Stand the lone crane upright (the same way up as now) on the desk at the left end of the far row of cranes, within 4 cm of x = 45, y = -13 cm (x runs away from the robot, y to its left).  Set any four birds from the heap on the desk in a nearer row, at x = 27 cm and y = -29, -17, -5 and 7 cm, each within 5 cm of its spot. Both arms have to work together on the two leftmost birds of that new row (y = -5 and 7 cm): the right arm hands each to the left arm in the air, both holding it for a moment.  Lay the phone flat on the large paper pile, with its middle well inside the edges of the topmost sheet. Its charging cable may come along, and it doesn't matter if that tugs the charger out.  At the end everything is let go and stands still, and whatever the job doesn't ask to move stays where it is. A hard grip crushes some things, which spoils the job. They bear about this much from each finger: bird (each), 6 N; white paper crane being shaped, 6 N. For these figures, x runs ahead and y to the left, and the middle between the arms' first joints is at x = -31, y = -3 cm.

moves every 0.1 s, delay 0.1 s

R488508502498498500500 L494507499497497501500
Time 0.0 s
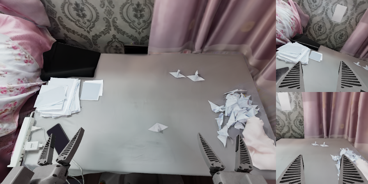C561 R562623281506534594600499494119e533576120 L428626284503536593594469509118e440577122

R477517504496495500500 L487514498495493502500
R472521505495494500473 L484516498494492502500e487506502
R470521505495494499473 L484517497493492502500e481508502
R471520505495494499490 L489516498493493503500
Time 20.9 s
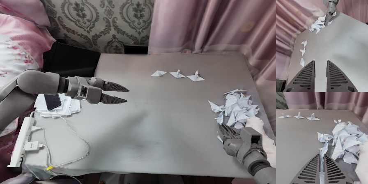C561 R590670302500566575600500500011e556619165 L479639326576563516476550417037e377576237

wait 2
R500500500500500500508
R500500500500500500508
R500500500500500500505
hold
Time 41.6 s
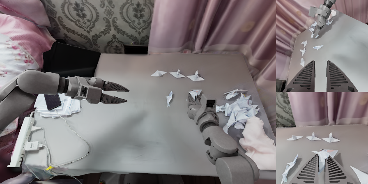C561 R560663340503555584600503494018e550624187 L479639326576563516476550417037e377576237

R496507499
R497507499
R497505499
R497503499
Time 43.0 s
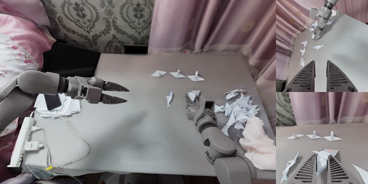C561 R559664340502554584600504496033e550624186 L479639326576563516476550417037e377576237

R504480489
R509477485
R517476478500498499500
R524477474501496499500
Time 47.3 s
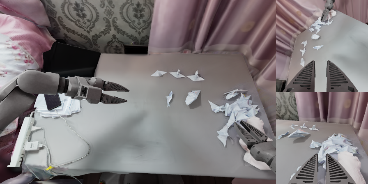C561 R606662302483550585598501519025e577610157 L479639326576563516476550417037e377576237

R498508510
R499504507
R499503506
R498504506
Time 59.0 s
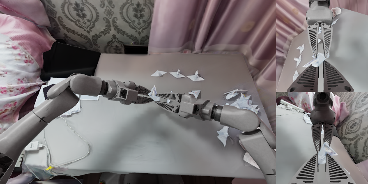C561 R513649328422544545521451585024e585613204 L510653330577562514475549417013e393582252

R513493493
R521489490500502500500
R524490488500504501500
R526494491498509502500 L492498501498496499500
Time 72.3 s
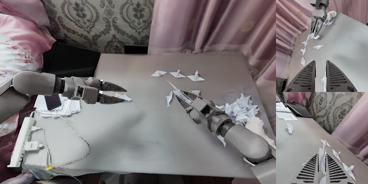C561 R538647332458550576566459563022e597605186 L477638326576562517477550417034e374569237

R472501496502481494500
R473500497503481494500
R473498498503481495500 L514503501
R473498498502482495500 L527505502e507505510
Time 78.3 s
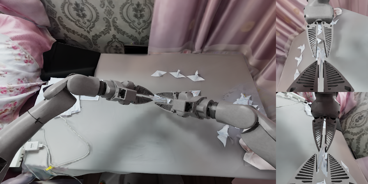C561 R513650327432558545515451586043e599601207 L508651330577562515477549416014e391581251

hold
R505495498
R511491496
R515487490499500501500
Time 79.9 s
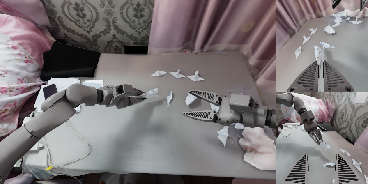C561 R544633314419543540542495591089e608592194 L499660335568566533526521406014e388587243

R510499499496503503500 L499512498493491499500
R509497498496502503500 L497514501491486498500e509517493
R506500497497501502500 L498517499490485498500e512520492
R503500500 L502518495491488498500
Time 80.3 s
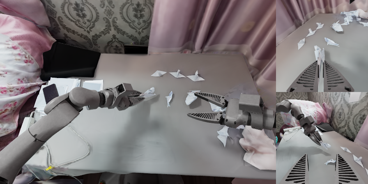C561 R547632313419542540544500590089e608592194 L497663336563568536539512409014e390591241

L503513496493491498500
L502510497495494499500
Re503495499 L501509498497496499500
Re504494499 L500508499497496499500
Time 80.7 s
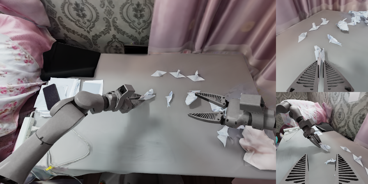C561 R547632313419542540544501590089e608592194 L498668335560570538550504413014e393595240

L500508499497496500500
L500506499497497500500
L500506498
L499506499
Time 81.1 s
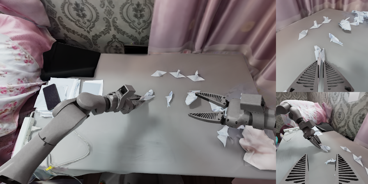C561 R548632313419542540545501589089e609591194 L498670335559571538554501416014e394597239

L500505500
L501502500
L501501500500499500515
L501501500500499500515
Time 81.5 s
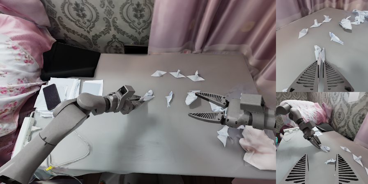C561 R548632313419542540545501589089e609590194 L497671335559571538554501416017e395597239

L501501499500500500509
hold
hold
hold
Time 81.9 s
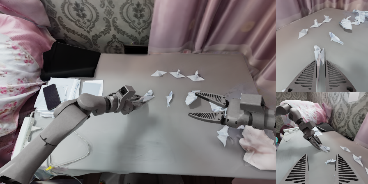C561 R548632313419542540545501589089e609590194 L498671335558571539554501416028e395597239

L498495498
L495489497
L492482495500500499507
L490477493500500499507
L489472491502500497532
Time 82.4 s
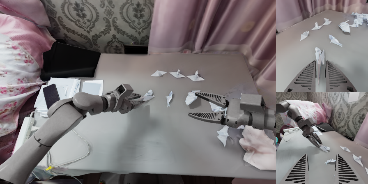C561 R548632313419542540545501589089e609590194 L495664334559570539555501416033e391596236

L489467490503500495530
L491469489503501494540
L493469490504501494528
L495478492503500496516
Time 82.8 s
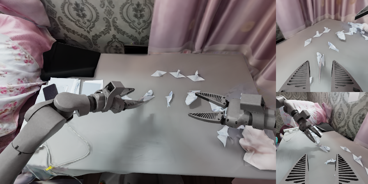C561 R548632313419542540545501589089e609590194 L491649332565563543555501416084e385595230

L498487493502501497505
L499494497
L500498499
hold
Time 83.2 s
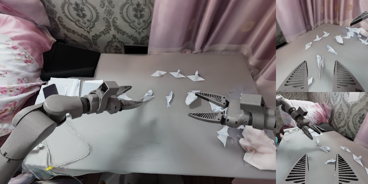C561 R548632313419542540545501589089e609590194 L490646330566561544555501416088e383594227

hold
hold
hold
hold
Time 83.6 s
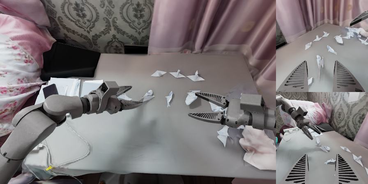C561 R548632313419542540545501589089e609590194 L490646330566561544554501416088e383594227

hold
hold
hold
hold
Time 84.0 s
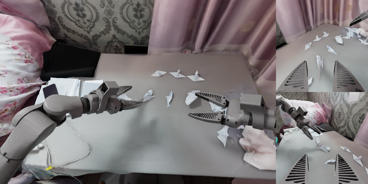C561 R548632313419542540545501589089e609590194 L490646330567561544554501416088e383594227

hold
hold
hold
hold
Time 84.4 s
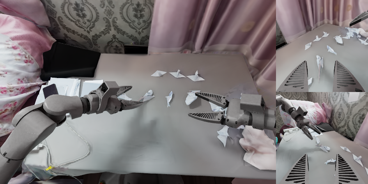C561 R548632313419542540545501589089e609590194 L490646330567560544554501416088e383594227

done
